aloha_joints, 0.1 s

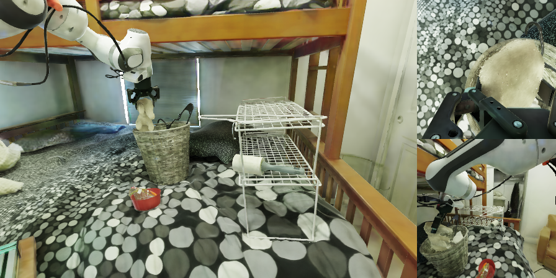R joints 51 31 -16 -82 29 132 124, 597 536 349, 15 42 -90, 98 -21 7, 77. Camera 219 -481 510, 57 77 -30, 80 -60 -1
[0.893, 0.545, -0.276, -1.424, 0.507, 2.306, 2.159, 0.87]

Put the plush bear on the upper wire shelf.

[0.899, 0.533, -0.282, -1.423, 0.485, 2.299, 2.155, 0.43]
